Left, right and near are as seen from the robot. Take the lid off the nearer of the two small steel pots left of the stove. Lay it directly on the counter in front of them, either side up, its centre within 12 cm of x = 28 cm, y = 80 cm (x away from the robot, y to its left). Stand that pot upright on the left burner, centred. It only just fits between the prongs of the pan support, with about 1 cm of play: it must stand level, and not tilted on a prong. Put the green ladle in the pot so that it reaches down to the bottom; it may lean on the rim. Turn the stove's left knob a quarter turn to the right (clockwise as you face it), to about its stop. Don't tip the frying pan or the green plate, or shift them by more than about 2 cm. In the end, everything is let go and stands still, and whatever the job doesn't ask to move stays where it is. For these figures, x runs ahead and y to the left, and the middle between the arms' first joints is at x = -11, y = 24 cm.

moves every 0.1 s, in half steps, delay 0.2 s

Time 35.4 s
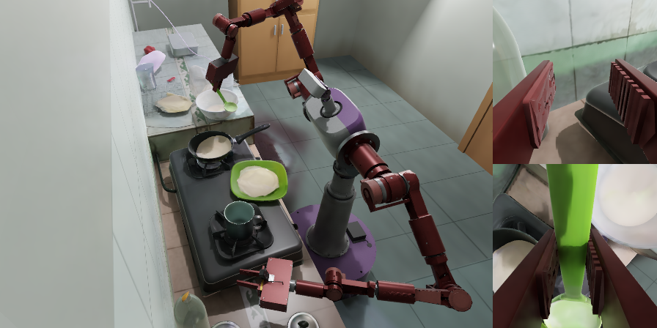C541 R468697601468594513551505586015e543623666 L499755397402507521521504598034e665746376

R512490375503456511490
R513490375503458511490
R516494374501458511490
R516496374501456513490
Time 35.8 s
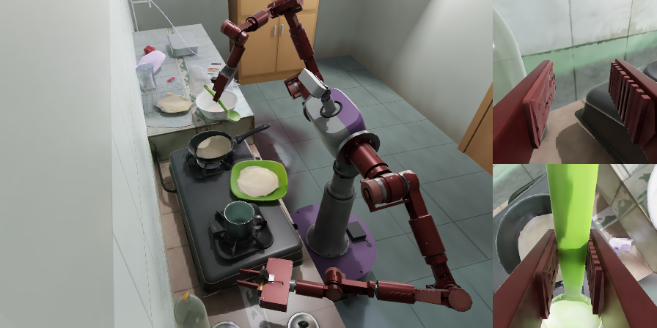C541 R470695574457590503520506598015e540621654 L499755397402507521521504598034e665746376

R518496374499456512490
R520496375499458512490
R520500375497458512490
R522502373495458511490
